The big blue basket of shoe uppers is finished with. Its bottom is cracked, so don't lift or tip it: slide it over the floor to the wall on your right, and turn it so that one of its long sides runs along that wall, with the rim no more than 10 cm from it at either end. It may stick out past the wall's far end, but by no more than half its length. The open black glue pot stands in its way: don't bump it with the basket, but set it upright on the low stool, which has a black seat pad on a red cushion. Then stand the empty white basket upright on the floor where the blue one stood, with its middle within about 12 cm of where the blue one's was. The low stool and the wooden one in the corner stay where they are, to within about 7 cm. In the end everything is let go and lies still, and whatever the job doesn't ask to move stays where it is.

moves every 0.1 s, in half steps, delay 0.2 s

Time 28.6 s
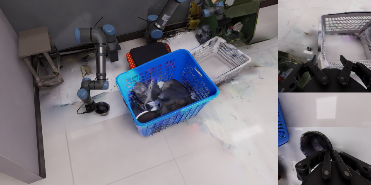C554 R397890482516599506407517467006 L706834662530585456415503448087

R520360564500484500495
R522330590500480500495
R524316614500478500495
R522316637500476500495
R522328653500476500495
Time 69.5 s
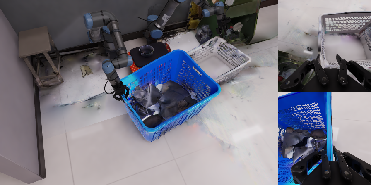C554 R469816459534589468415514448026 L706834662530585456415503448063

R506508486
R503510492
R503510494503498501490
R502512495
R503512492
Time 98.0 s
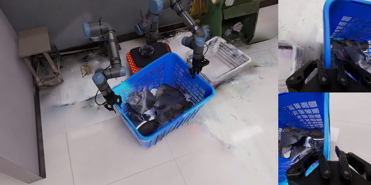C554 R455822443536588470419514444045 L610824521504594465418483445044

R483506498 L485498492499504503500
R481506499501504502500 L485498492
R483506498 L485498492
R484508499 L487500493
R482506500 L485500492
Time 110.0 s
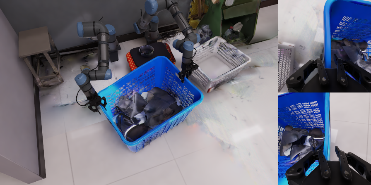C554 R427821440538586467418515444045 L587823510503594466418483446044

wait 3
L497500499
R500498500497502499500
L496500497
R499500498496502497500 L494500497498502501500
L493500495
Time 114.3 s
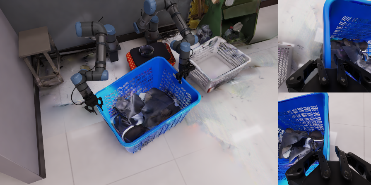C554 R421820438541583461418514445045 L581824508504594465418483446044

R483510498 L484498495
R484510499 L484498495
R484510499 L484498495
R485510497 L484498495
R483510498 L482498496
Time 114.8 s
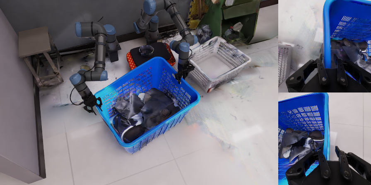C554 R420820437541583461418514445045 L580824508504594465418483446044

R485510497 L482498496
R484510499 L484498495
R483510498 L482498496
R483510498 L482498496
R483510498501504502500 L482498496498504501500
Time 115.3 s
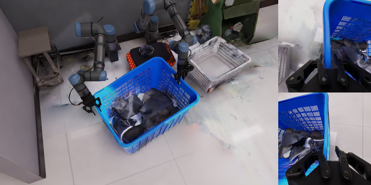C554 R418820437541583461418514445045 L578824507504594465418483446044

R484510499 L484498495
R483510498 L482498496
R483508498 L481496494
R481510499 L479498495
R484510499 L482498496
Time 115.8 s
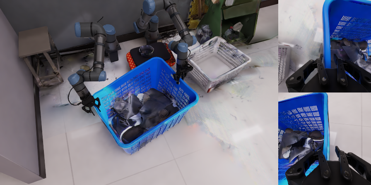C554 R417820437540583460417514446046 L577824507503594465417483447044

R484510499 L484498495
R483510498 L481498494
R485510497 L482498496
R485510497 L482498496
R500500500 L500500500500500500500
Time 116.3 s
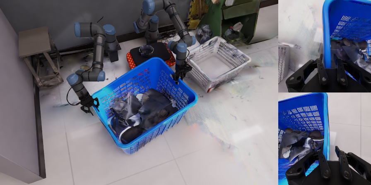C554 R414820436540583460417514446045 L575824507503594465417483447044

R500500500500500500500 L500500500
R513500502 L514500504
R513500502 L511500503
R508502503 L508498503
hold
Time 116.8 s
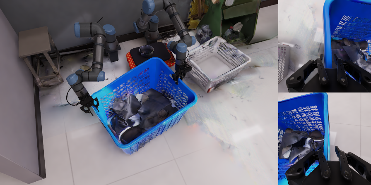C554 R415820436540583460417514446045 L575824507503594465417483447044

hold
R499498498 L499498498
L499496498
R498496496 L498496496
R496498497500498500500 L496496497
R496496497 L496496497
R495502498 L496498497501498502500
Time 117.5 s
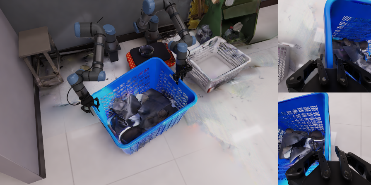C554 R415819436540583460417514446045 L576824507503594465417483447044

R495504498503498501500 L496496497
R496504497 L496496497
R497504499
R499506498
R499506498
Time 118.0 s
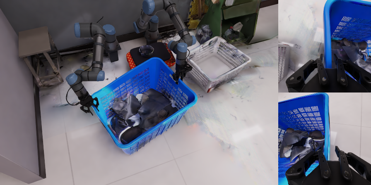C554 R414818436540583461418514445045 L575823507503594465418483446044

R499506498
R498508501
R498506501
hold
hold
hold
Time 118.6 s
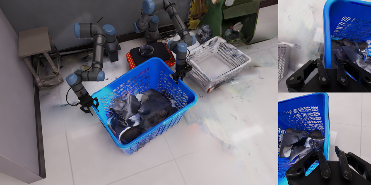C554 R414819436540583462418514445045 L575823506503594465418483446044

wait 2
R500500500
R499500498 L499502498
R497500499 L497502499
R496500497 L497500499
R495498498 L496500500
R492498497 L495500498
R489498497 L492500497
R486498496 L489498497
R485498497 L487498498
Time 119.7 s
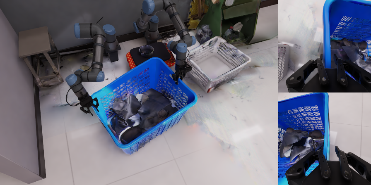C554 R414819436541583462418515444045 L574823506503594466418483446044

R485498497 L487498498
R485500497 L487500498
R485500497 L486500496
R485500497 L486500496
R485500497 L486500496
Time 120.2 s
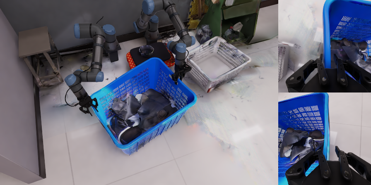C554 R413819435541583462418515444045 L573823506503594466418483446044

R485500497 L487500498
R485500497 L486500496
R483500498 L486498496
R483502498 L485498497
R483502498 L486500499
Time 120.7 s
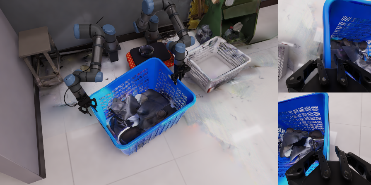C554 R411819435541583462418515444045 L572823505503594466418483446044

R485502497 L487500498
R483502498 L485500497
R483502498 L485498497
R483502498 L485498497
R483502498 L485498497
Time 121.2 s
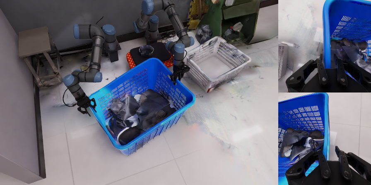C554 R410819434541583462418515444045 L570823505503594466418483446044

R483502498 L486498496
R484502499 L486498496
R486502499 L486498496
R486502499 L486500496
R483502498 L485500497
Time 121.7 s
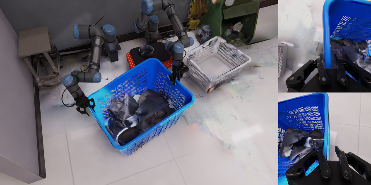C554 R408819434541583462418515444045 L569823505503594466418483446044

R485502497 L485498497
R485504497 L485498497
R485504497 L486498496
R484504499 L486498496
R484504499 L485498497
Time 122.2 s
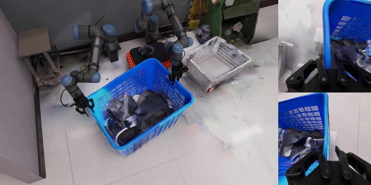C554 R407819434541583462418515444045 L567823504503594466418483446044

R484504499 L485500497
R483504498 L485500497
R483504498 L485500497
R483502498 L485500497
R484502499 L485500497
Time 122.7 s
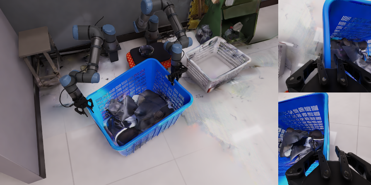C554 R405819433541583462418515444045 L566823504503594466418483446044

R484504499 L485500497
R486504499 L486500496
R485504497 L486500496
R485504497 L484498495
R483504498 L485498497
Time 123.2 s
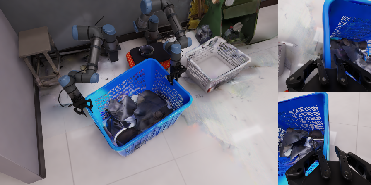C554 R403819433541583462418515444045 L564823504503594466418483446044

R484504499 L485500497
R484504499 L485500497
R484504499 L485500497
R485504497 L485500497
R486502499 L485500497
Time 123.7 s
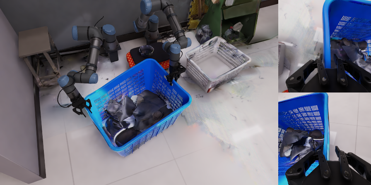C554 R402819433541583462418515444045 L563823503504594466418483446044

R486502499 L485500497
R484504499 L486498496
R483502498 L484498495
R485502497 L484498495
R486504499 L485500497
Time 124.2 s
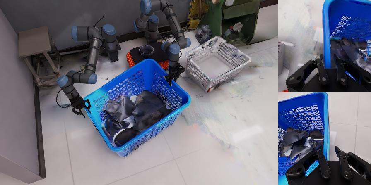C554 R400819432541583462418515444045 L561823503503594466418483446044

R486504499 L486500496
R486504499 L486498496
R484504499 L484498495
R484502499 L484500495
R486502499 L484500495
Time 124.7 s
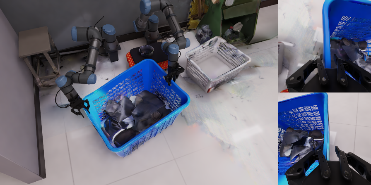C554 R399819432541583462418515444045 L560823503503594466418483446044

R486502499 L485498497
R486502499 L485498497
R486504499 L485498497
R487504498 L486498496
R490502498 L488498495
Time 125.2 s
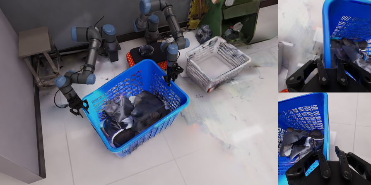C554 R397819432541583462418515444045 L558823502503594466418483446044

R488502499 L488498495
R488504499 L487500498
R488504499 L487500498
R488504499 L486500496
R488502499 L486498496
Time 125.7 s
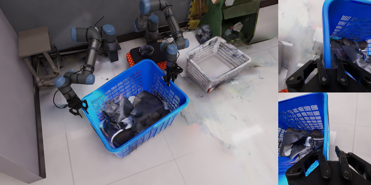C554 R396819431541583462418515444045 L557823502503594466418483446044

R487504498 L485498497
R488504499 L486498499
R488504499 L487498498
R488502499 L486498496
R488502499 L485498497
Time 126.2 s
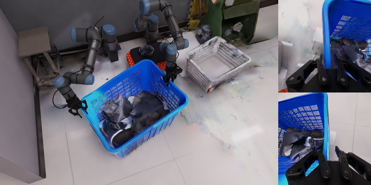C554 R395819431541583462418514444045 L556823501504594466418483446044

R488502499 L486498496
R491502500 L489500497
R493504499 L490500498
R493504499 L490498498
R493504499 L490498498
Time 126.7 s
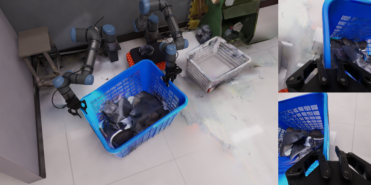C554 R394819431541583462418515444045 L555823501504594466418483446044

R493502499 L490498498
R493502499 L490498498
R493502499 L490498498
R493502499 L490498498
R493502499 L490498498
R494502501 L492498497
R494502501 L492498497
R494502501 L492498497
R494502501 L492498497
R494502501 L492498497
R493502499 L490498498
R493502499 L490498498
R491502500 L490500498
R491502500 L489498497
R488502499 L487498498
R487502498 L485498497
R486502499 L485500497
R486502499 L485498497
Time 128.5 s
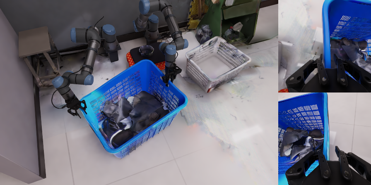C554 R393819431541583462418515444045 L554823501503594466418483446044

R486502499 L485498497
R486502499498502501500 L485498497
R486502499 L485498497
R487502500 L486498496
R484502499 L484500495
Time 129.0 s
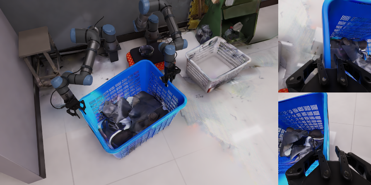C554 R391819430541583461418514444045 L553823501504594466418483446044

R484502499 L484500495
R486502499 L484498495
R500500500 L500500500
L500500500
L514502504
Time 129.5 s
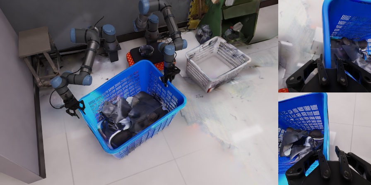C554 R390819430541583461418514444045 L552823501503594466418483446044

R502496499 L509498504
R502496499 L508496503
R502496499 L501496502
R502496499 L500494500
R500496500 L500494500
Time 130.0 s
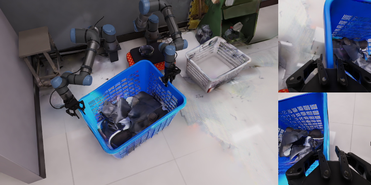C554 R390819430540583461418514445045 L553824501503594466418483446044

L500494500
L502496499
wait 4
R500500500499498498500 L500498500502498499500
L497498499
R497502499497498499500 L495500498
R496506497497500499500 L494504497
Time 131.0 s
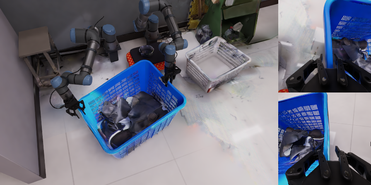C554 R390818430541583461418514444045 L553823501503594466418483446044

R495506498 L494504497500498500500
R495502498496500497500 L492506497
R492502497 L492506497
R490504498 L493508499500498500500
R487504498497500499500 L493508499
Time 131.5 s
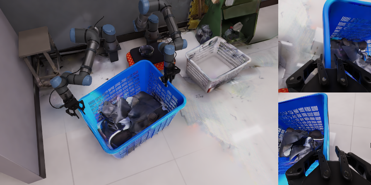C554 R390818430542581459419514444045 L552823500504594466418483445044

R486504499 L490506498
R483504498 L487506498
R483504498 L487506498
R483504498 L487506498
R483504498 L487506498501498502500
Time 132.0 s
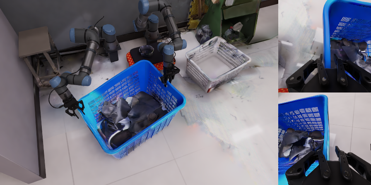C554 R389818429543580458419514443045 L551823500505594465419483444044

R482506500 L487506498
R481506499 L487506498
R481506499 L487506498
R481506499 L487506498
R482506500 L487506498
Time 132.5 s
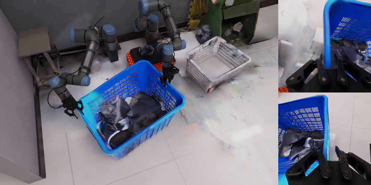C554 R388818429543580458419514443045 L550823499505594465420483443044

R482506500 L487506498
R481508499 L486508499
R481508499 L486508499
R481508499 L486508499
R482508500 L487508498
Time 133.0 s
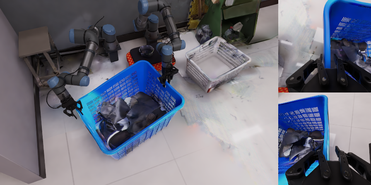C554 R386818429543580458419514443046 L548822499505594465420483443044

R479508500 L487506498
R479508500 L487506498
R479508500 L486508499
R481508499 L487508498
R479508500 L487506498
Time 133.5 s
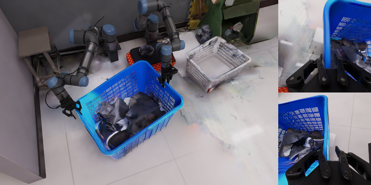C554 R385818428543580458419514443046 L547823499505594465420483443044

R479508500 L487506498
R480510501 L486508499
R480510501 L487508498
R479510500 L486508499
R479510500 L486508499
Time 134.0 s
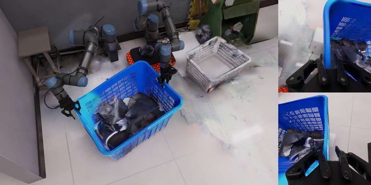C554 R383818428543580458419513443046 L545822498505594465420483443044

R479510500 L486506499
R479510500498500501500 L487506498
R479510500 L487506498
R479510500 L487508498
R480510501 L487508498
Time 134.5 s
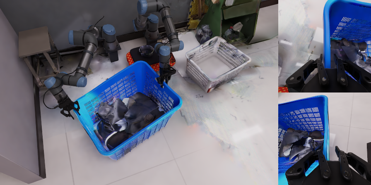C554 R381818428543580458419513443046 L544822498505594465420483443044

R478510500 L486508499
R478510500 L486508499
R478510500 L486508499
R480510501 L487506498
R479510500 L487506498
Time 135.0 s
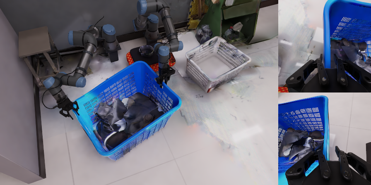C554 R380818428543579457419513442046 L542822497505594465420483443044

R479512500 L487506498
R478512500 L486508499
R500500500 L500500500
R500500500
R511500503
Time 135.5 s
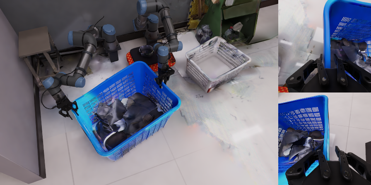C554 R378818427543580457419513442045 L541822497505594465420483443044

R511494499
R512494501
R503498501
hold
R502498499 L500504500
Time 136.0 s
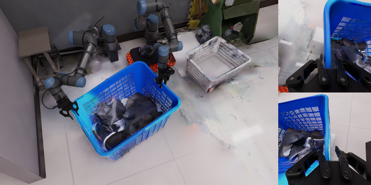C554 R379818428542580457419513443045 L541822497504594466420483443044

R501498497 L499504498
R498500496 L497506499
R496504497 L497508499
R494508497 L497510499
R492510497 L496510500
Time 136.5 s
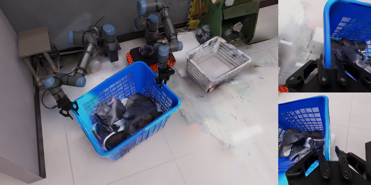C554 R379817427542580457419512443045 L541822497504594465420483443044

R492510497 L496510500
R493508499 L494508501
R492506497 L493506499
R493506499 L490506498
R492506497 L490506498
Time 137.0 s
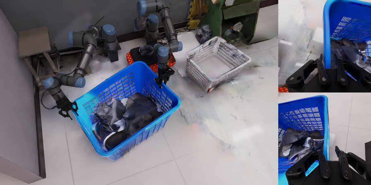C554 R379818427543580457419513443045 L541823497505594465420483443044

R490506498 L487506498
R487506498 L487506498
R487506498 L486506499
R486508499 L486506499
R486508499 L485504497
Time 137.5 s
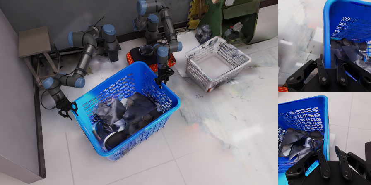C554 R378818426543580457419513442045 L540823496505594466420483443044

R487508500 L485504497
R485508501 L485504497
R487508500 L486504499
R484508499 L483504498
R486508499 L483504498
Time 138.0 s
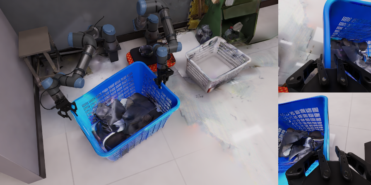C554 R377818426543580457419513442045 L539823496505594466420483443044

R486508499 L485504497
R487510500 L485504497
R487510500 L485504497
R487510500 L485504497
R487510500 L485504497
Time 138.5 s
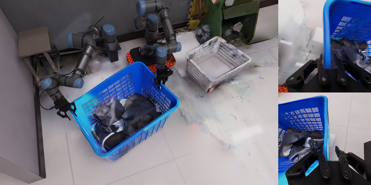C554 R376817426543580457419513442045 L538823496505594466420483443044

R487510500 L483504498
R487510500 L483504498
R486510499 L483504498
R486510499 L483504498
R487510500 L483504498
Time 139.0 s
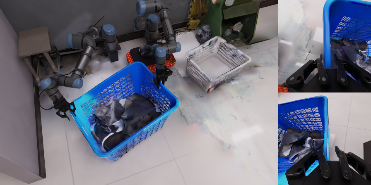C554 R375817426543580457419513442045 L537823496505594466420483443044

R487510500 L485504497
R487510500 L484504495
R487510500 L482504496
R487512500 L483504498
R487512500 L483504498
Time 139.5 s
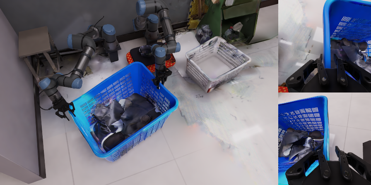C554 R373817425543580457419513442045 L536823495505594466420483443045

R486512499 L483504498
R487510500 L482504496
R487510500 L483504498
R485512501 L483504498
R487510500 L483504498
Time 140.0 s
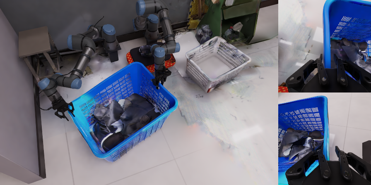C554 R372817425543579457419513442045 L535823495505594466420483443044

R487510500 L482504496
R500500500 L500500500
L500500500
L512500505
L509500504
